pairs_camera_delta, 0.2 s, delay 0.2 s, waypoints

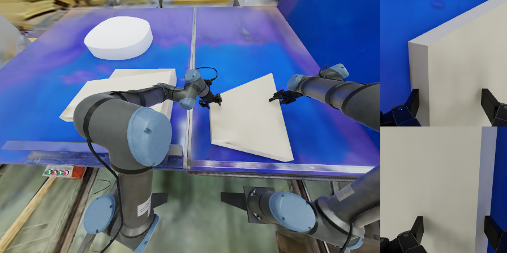R 572 -165 824, -46 32 83, 88 27 39, 74. L 170 -142 835, 53 36 77, 85 -21 -49, 75. Camera 749, -3 -47 -88

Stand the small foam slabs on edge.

R: position x=-1 y=-10 z=-29 rotation rx=+4.2 ry=+0.9 rz=-0.4 grip=-1 | L: position x=+7 y=-9 z=-21 rotation rx=+2.6 ry=+1.3 rz=-0.7 grip=-1
